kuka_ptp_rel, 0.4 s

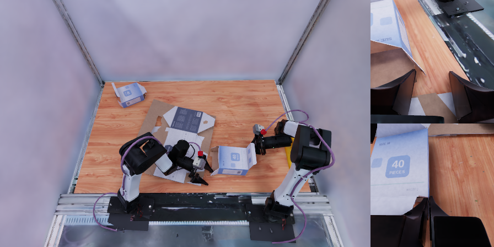R joints -12 113 63 -67 -65 -110, 283 -225 45, 0 93 -38, 99 -6 -16, 2. L joints -44 113 30 57 63 23, 144 -42 25, -34 -92 -19, -94 34 2, 61. Camera -146 34 953, 53 5 -85, 6 -100 -2

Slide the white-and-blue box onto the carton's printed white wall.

R: PTP_REL {A1 0.03, A2 0.23, A3 0.27, A4 -0.32, A5 0.10, A6 -0.49}
R: GRIP(0.0)
L: PTP_REL {A1 5.07, A2 -12.92, A3 6.66, A4 -35.71, A5 -0.71, A6 15.23}
L: GRIP(61.1)
